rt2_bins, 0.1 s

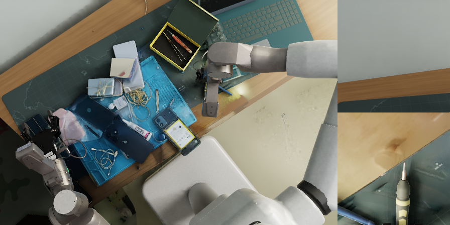R 383 -267 19, 0 0 -100, 71 70 0, 22. L 573 226 198, 95 -17 -28, -18 -98 1, 70. Camera 288 -21 1093, 8 -7 -99, -62 -79 0

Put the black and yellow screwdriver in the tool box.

0 128 128 127 128 127 128 205 128 128 128 128 128 128 0
